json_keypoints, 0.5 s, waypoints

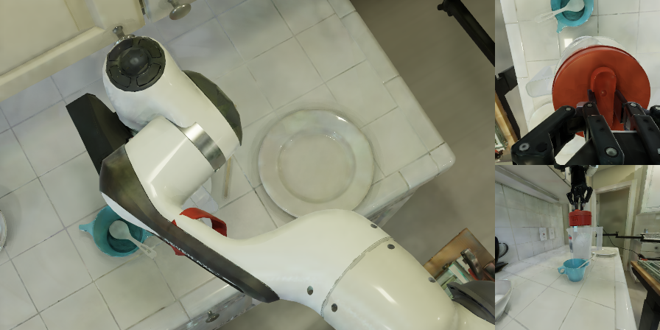R 523 55 289, 0 0 -100, 96 -27 0, 25. Camera 193 181 1492, 18 -16 -97, -67 -74 0
{"arm": {"points": [523.0, 54.2, 409.4, 501.4, 60.9, 289.4, 545.0, 48.6, 289.4]}}

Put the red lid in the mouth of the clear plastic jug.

{"arm": {"points": [522.3, 61.6, 402.9, 512.9, 64.4, 282.9, 532.2, 59.0, 282.9]}}
